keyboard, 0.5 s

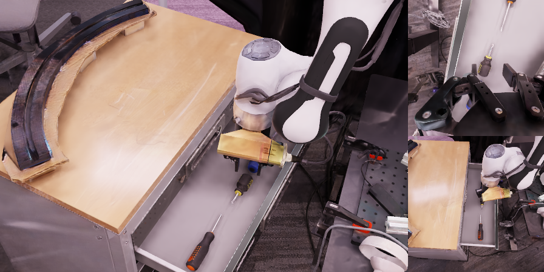R 102 897 761, -1 100 2, -98 -1 22, 44. Camera 827, 0 72 69, 100 0 0

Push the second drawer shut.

> d19 s104 i3 q33 l2 x1
